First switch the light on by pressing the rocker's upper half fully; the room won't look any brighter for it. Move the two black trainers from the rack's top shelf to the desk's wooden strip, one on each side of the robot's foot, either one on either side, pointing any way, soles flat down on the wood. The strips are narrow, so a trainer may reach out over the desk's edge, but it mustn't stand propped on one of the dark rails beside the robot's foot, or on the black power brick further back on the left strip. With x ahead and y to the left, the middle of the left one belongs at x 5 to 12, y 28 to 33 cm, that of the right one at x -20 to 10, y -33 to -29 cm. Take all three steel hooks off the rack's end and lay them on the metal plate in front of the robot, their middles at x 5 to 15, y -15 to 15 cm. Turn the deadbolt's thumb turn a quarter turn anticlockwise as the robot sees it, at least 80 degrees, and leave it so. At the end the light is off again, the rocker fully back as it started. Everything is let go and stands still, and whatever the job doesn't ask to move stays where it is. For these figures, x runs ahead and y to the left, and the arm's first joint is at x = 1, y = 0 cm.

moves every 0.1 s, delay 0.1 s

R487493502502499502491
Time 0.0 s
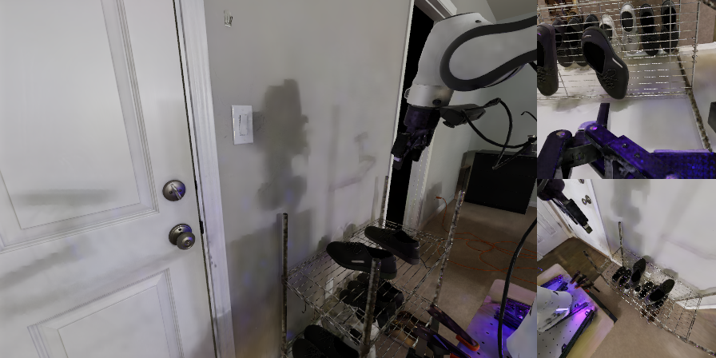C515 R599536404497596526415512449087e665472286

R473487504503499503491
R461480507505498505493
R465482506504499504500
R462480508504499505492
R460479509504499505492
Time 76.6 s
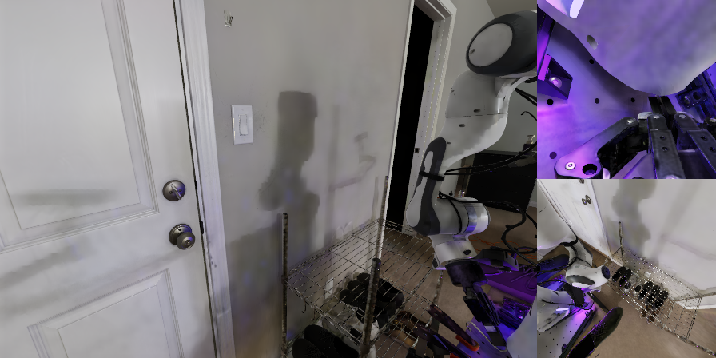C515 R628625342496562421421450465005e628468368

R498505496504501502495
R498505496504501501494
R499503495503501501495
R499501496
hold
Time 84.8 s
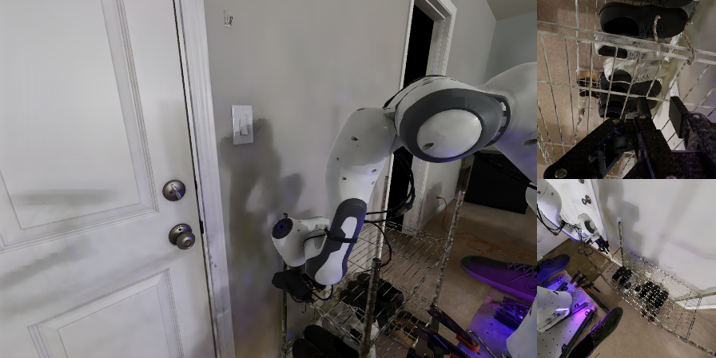C515 R540650413538586533427507568024e570500345

R482539494509508496500
R482540494509508496500
R481543493509509496500
R486546495508508497500
R491547497506506498500
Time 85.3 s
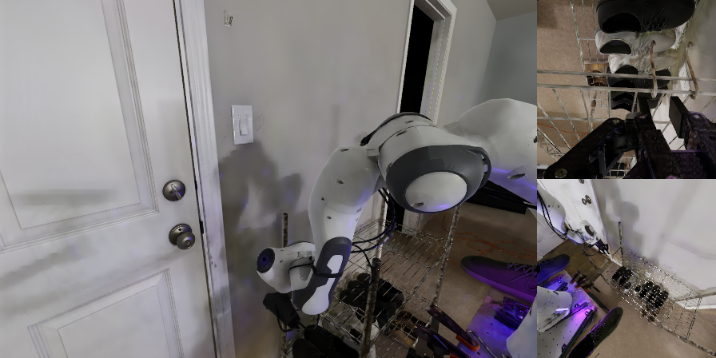C515 R536664410548579539434503575024e562517341

R494536499504504499500
R498530502502503500500
R499524503
R500520504
R499515502
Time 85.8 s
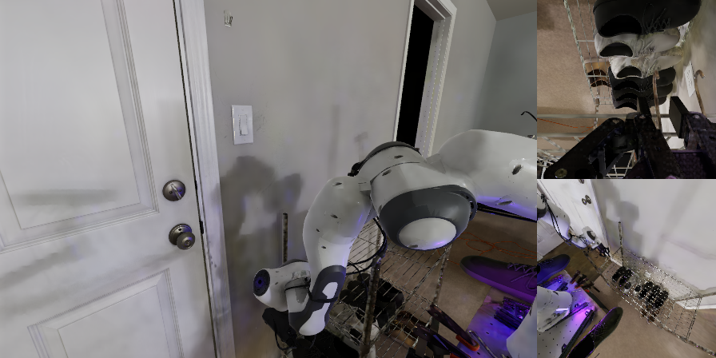C515 R537676411551575541437501578024e559530340

R498514502
R497514501
R497514500
R497514500
R497515499499501503500
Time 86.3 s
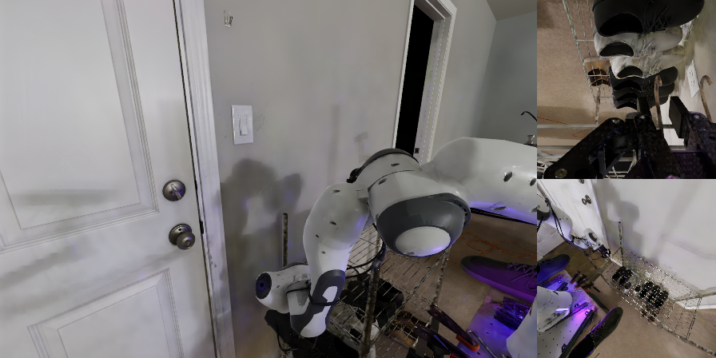C515 R539679413552575541437501578024e559534342

R497515499499500503500
R496514499499500503500
R495512499498500504500e501505507
R493509499498500504500e501503507
R492508498498500504500
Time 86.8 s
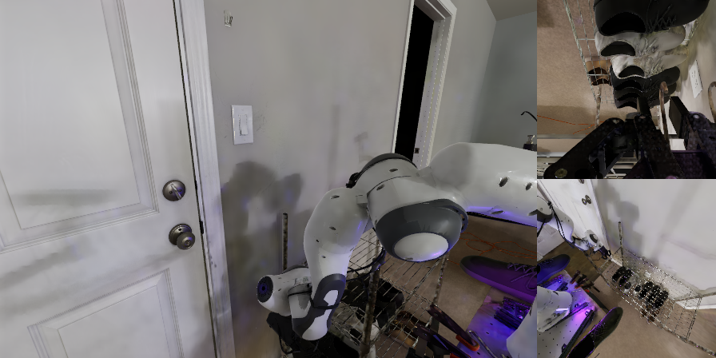C515 R541682414553574541438501578024e559536342

R491507497498500504500
R491507496498500504500
R491508495498500504500
R493507496498500503500
R496506497
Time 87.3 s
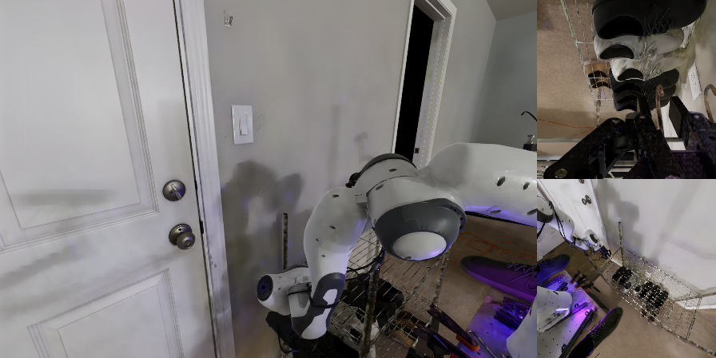C515 R540682414552575540438501578024e560536343

R498503499
hold
hold
hold
hold
R500499500501500500476
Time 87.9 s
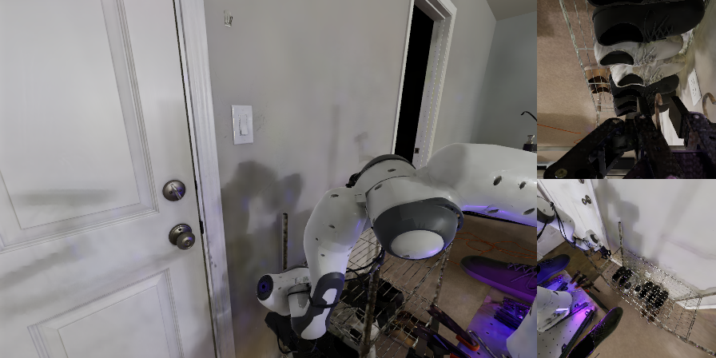C515 R539684413551577539438501579024e560537344

R500499500501500500476
R500499500501499500478
R500499500500499500489
R500499500500499500494
R501500499500500500494
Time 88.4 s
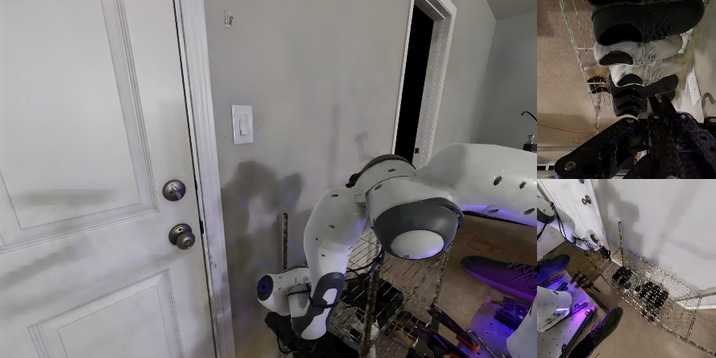C515 R539684413551576540438501578005e560536344

R501500499500500500494
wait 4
R499489498
R498478497
R491456492
R486436488
R490442489
R497454490
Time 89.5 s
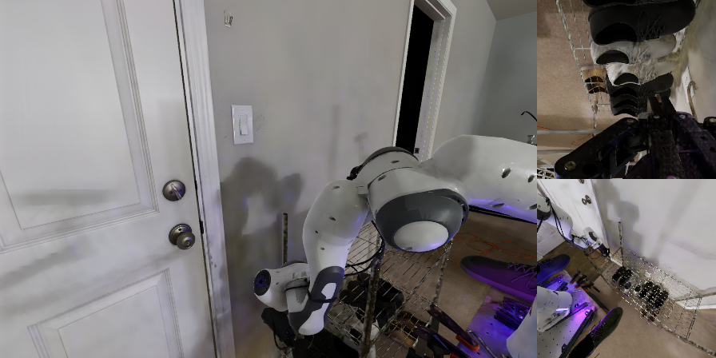C515 R534677412549577541437498578005e560532343

R508471494499501497495
R514484498499501496495
R514489500500500495495
R511490500500500496495
R507490500500500497495
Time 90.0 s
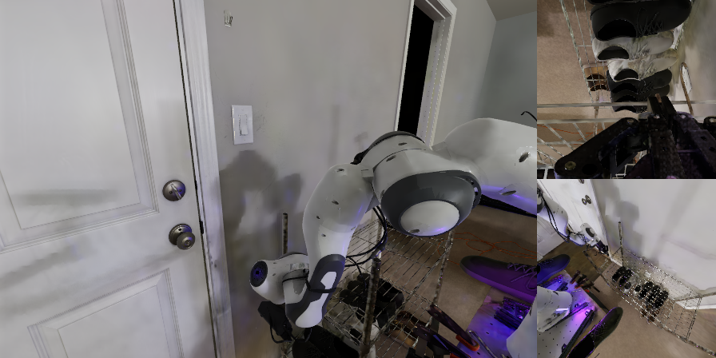C515 R534670410549577540438499578005e560525341

R503490499
R501493499
R500496499
hold
hold
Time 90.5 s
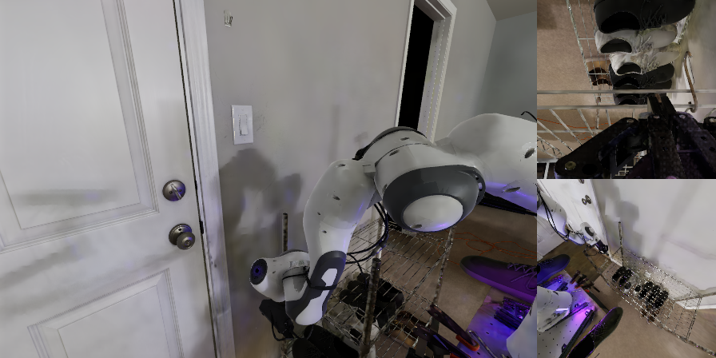C515 R535667410551576540438500578005e560522340

R500502501
R499502501
R499502501
R499502501
R499502501
R499502501
R499502501
R499502501
R504481506494494503495
R509460511489489505495
R515441514484484508495
R519426513481483510495
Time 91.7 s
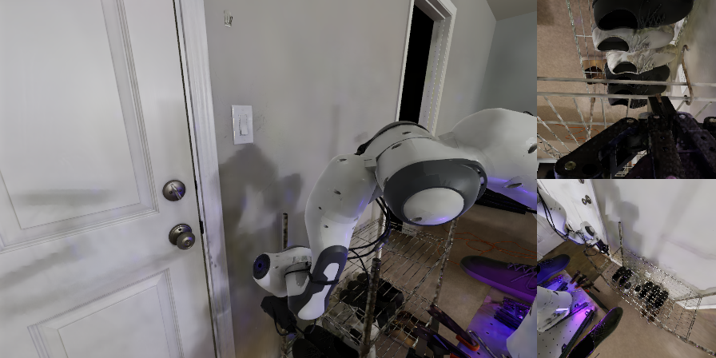C515 R536663413548578540433503574005e562517341

R524422508479482511495
R528422503478482512495
R532430496478481512495
R535436491478480513495
R541444488479480513495
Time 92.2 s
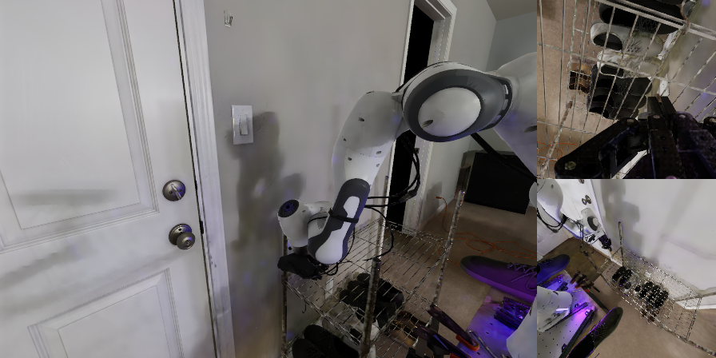C515 R544638421532590529418512555005e579490351

R545450487479480513495
R546459485481482512495
R545466485483484512495
R539473485486486511495
R538478485488487510495
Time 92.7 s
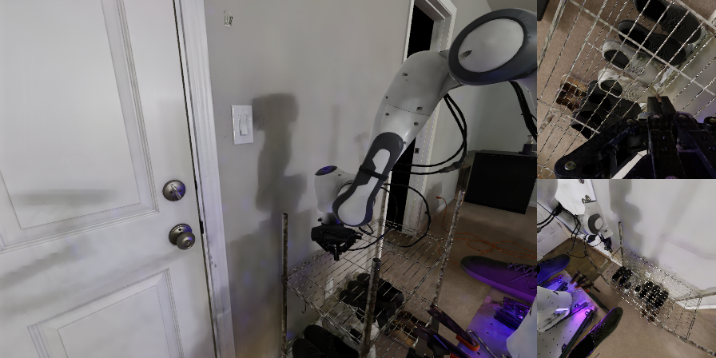C515 R561623421518598510406514531005e602472358

R539481485488487510495
R539482487489488510495
R541482487489488510495
R543481486488488509495
R540482485489488508495
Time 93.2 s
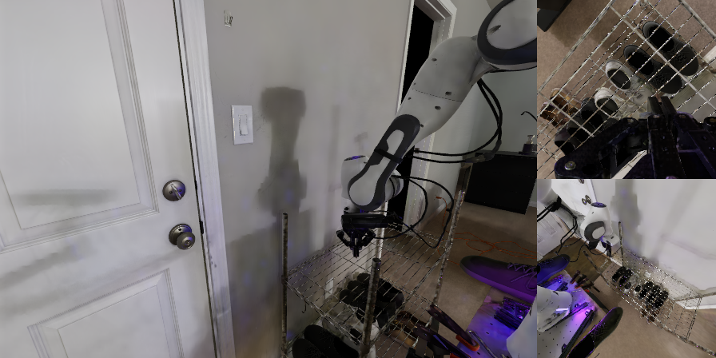C515 R577618418508600496401508513005e616466357

R540482482488488507495
R539482479487487508495
R533484480488489507495
R533485478488488508495
R535487475487488508495
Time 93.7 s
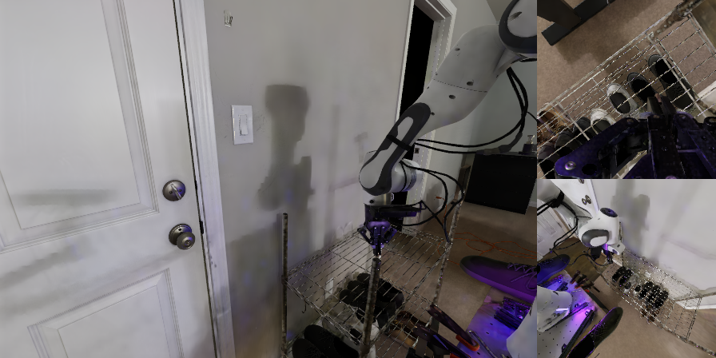C515 R593614413502598481400501495005e624462354

R530489477489490507495
R531490474488489507495
R531491471487488508495
R526492474489490507495
R525493471488490507495
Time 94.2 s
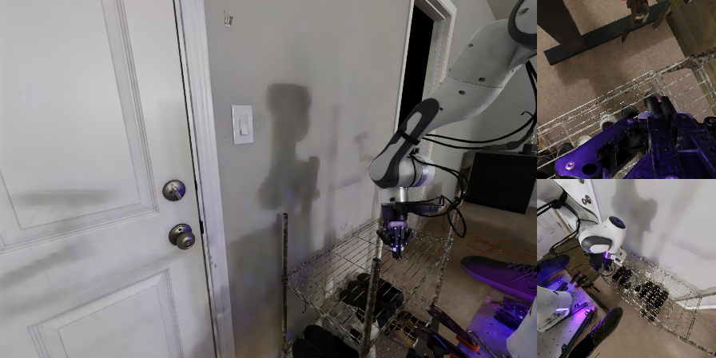C515 R605613403500593464403492478005e629461353

R525494467488490508495
R521495469489491507495
R522496467489490507495
R522497463488489507495
R521497466489490506495
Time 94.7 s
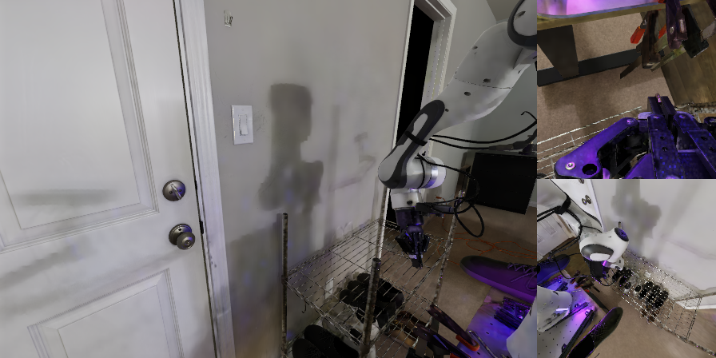C515 R614612392499586450408479466005e631461353

R523499464489490506495
R525500463488488506495
R524500466489489505495
R526501465488488505495
R527502464488488505495
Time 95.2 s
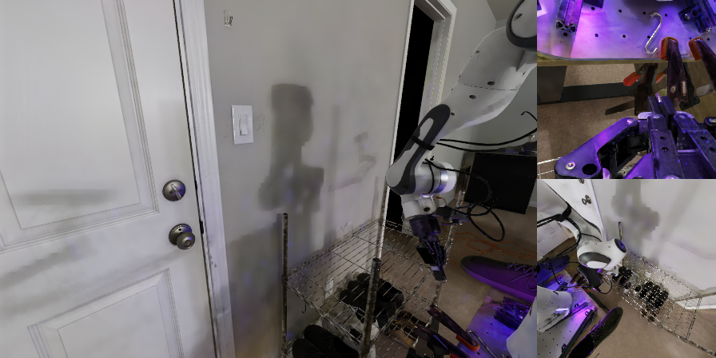C515 R621613377501578437417466456005e631461354

R525503467489489504495
R525506465489490504495
R525508463489490504495
R520507471491492503495
R517511472493494502495
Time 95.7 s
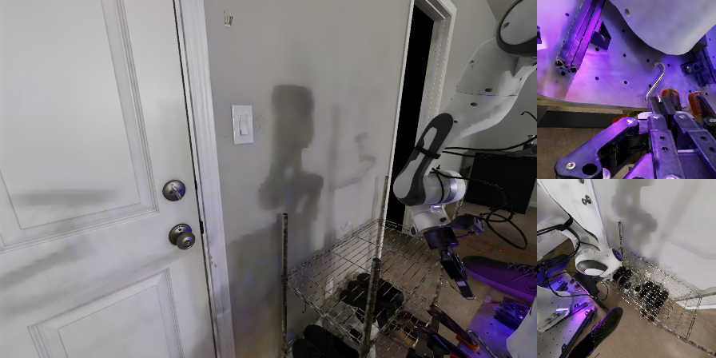C515 R628614363506568427427454450005e631462357

R515515473495496501495
R512513481498498500495
R510518482
R508520484
R506521484
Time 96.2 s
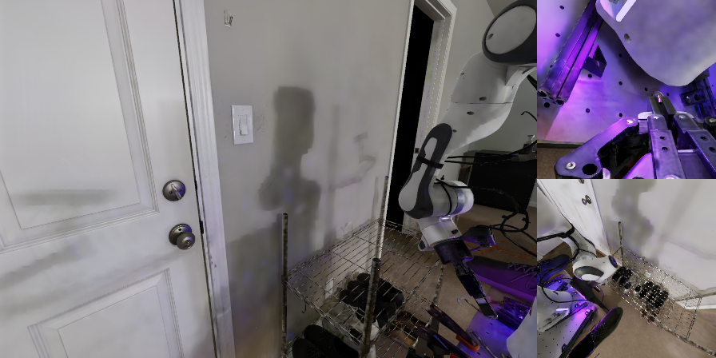C515 R632618354509563423430449450005e629464361

R504517489
R502515491
R500514493
R498514494
R497514494
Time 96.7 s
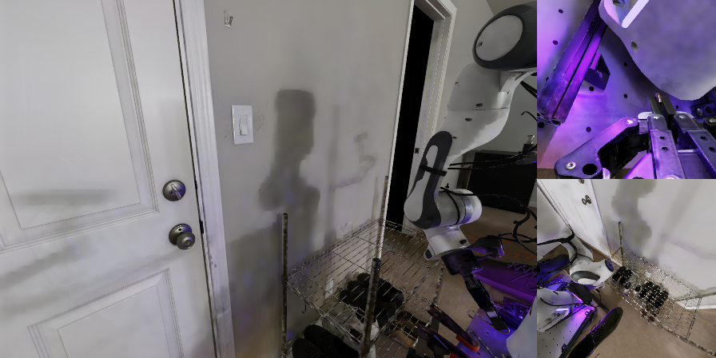C515 R634622348510563423430449450005e628466365

R497513494
R498513494
R498512494
R497511496
R497509498
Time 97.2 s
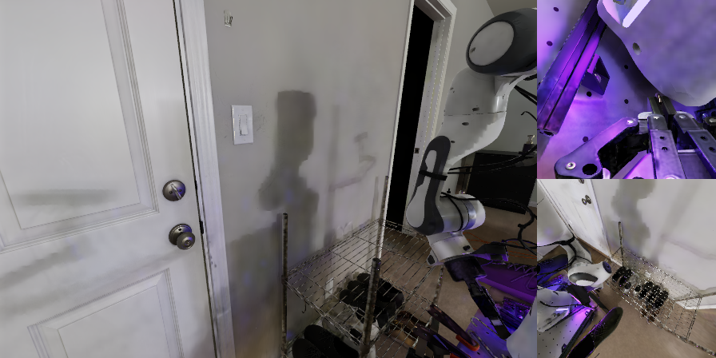C515 R635625345510563423430449449005e627467367

R497508500
R497507501
R497506502503502500495
R496506502503502500495
R496505502502502500495
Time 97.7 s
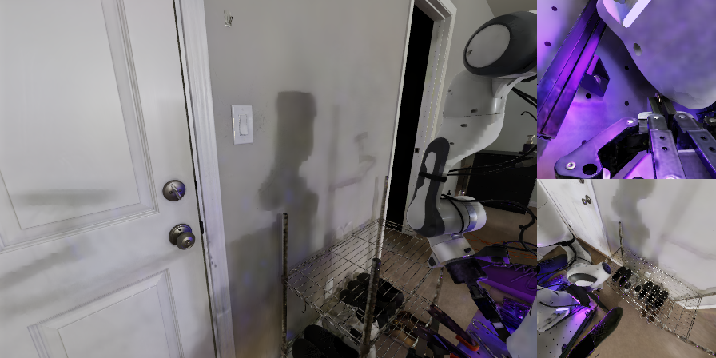C515 R635625345510563423430449449005e626468368

R497504501
R499503501
R500502501
hold
hold
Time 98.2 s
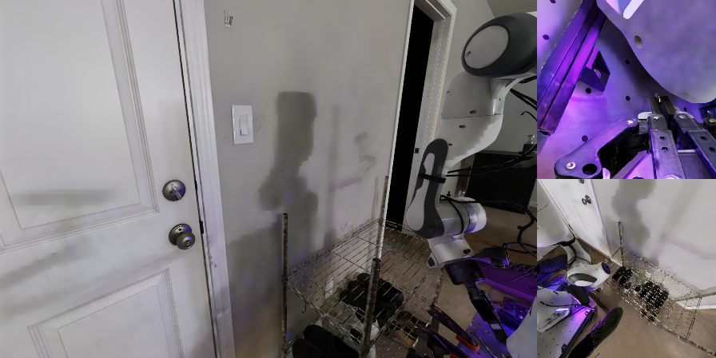C515 R634627345509564424430450449005e626468368

hold
hold
R500500501500500500514
R500500501500500500514
R500500501500500500514
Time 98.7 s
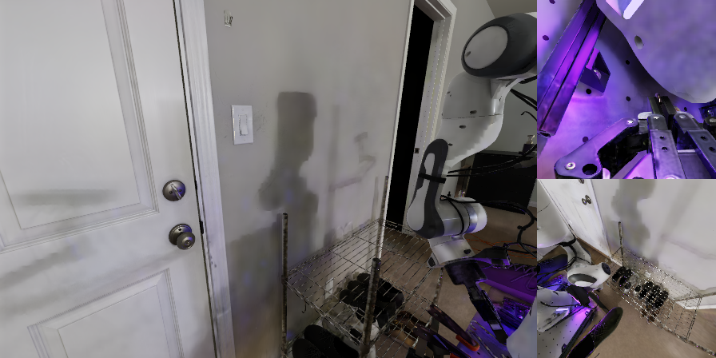C515 R634627345509564424430450450009e626469368

hold
hold
hold
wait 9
R499484511
R497469522
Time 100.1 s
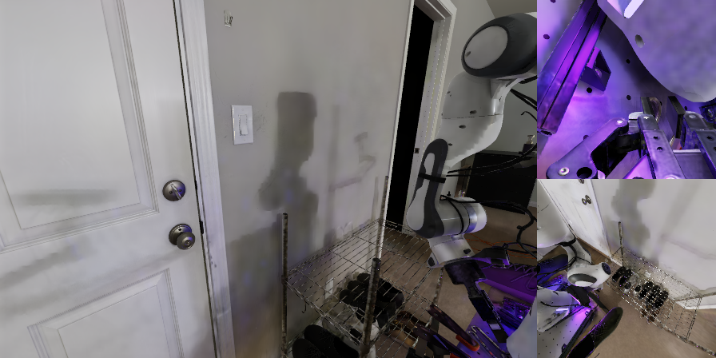C515 R634627346509564424430450450019e627468368

R496455533
R497445539501500499500
R494450542505504497500
R491458542507507495500
R492470531506507495500
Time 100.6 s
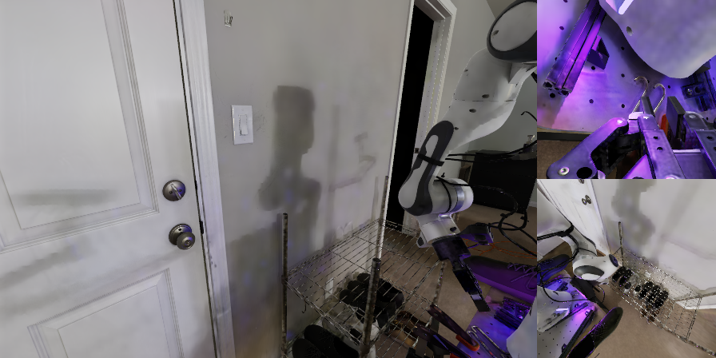C515 R630616359507566425429450450019e630463359

R490479530507508494500
R486487531509511493500
R484490530509512493500
R479492535511513493500
R476495538512514493500
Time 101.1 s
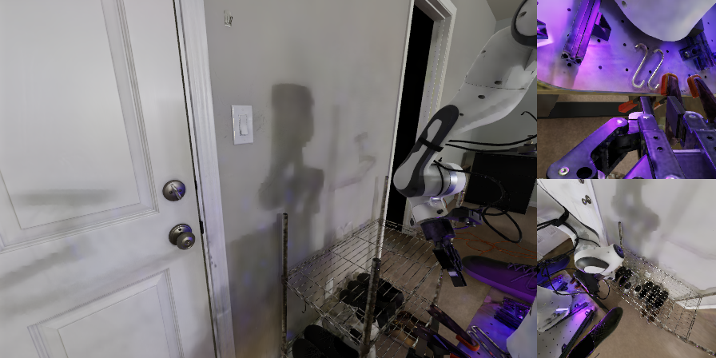C515 R626610372503574433421461454019e633460352

R476496536512513493500
R475496537512514493500
R473497538513514493500
R475497535512513493500
R472497535513514493500
